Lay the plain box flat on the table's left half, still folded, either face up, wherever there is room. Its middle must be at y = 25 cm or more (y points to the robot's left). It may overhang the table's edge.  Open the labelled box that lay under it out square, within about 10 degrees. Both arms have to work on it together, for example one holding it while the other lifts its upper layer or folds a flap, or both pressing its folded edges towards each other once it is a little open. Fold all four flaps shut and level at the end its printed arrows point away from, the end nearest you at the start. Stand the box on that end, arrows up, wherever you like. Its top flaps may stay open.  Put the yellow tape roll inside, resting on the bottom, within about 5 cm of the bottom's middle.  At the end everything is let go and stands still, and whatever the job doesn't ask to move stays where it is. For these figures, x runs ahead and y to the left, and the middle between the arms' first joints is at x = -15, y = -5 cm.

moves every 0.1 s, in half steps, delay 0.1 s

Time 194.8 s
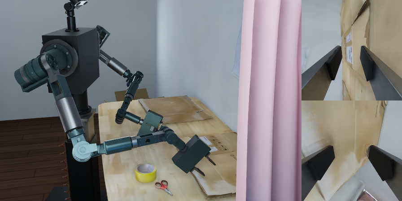C520 R562687538570569515568428514060e434638491 L523682613591536477462592493032e479627707

R503500480 L482496498500502488500
R499502495 L494500499
hold
hold
R500502500499500502460
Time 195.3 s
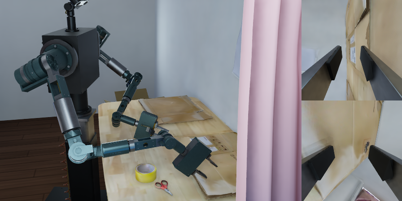C520 R563686534573567515565425513060e431638488 L520680612593528476470595495032e477628704

R499502502499500502460
R500500500500500500461
R499502502500500500475
hold
hold
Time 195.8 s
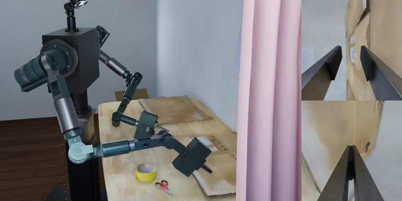C520 R562687534573567515566426513000e432638488 L520680612593528476470595494032e478628704

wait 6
R490504508499500509540 L516510500500498512500
R481510516497500517540 L532518501497496524500
R473510526494500525540 L548524501495494535500
R466512533494500529520 L562528503496494542500
R468510537496500530507 L569526502495494544500
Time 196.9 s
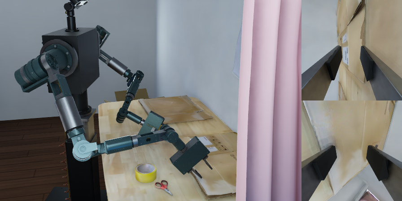C520 R556689539559580512578440516058e436637492 L528687612583551478446584490032e481625707

R466512536495500532500 L566528503495492544500
R479514527495500520500 L553524502496494530500
R491518518498498511500 L537522501497496520500e515478495
R496520507 L520522503499498509500e509486494
R502518501 L508520502
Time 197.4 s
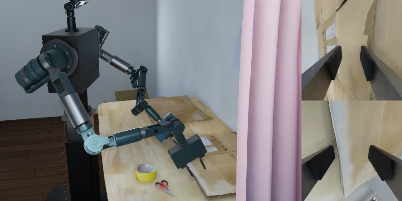C520 R551695545544589509588455518059e443635498 L541694613568570480427567485032e485619709

R502516501 L503514499
R500512500 L502512501
R500506500 L500506500
hold
hold
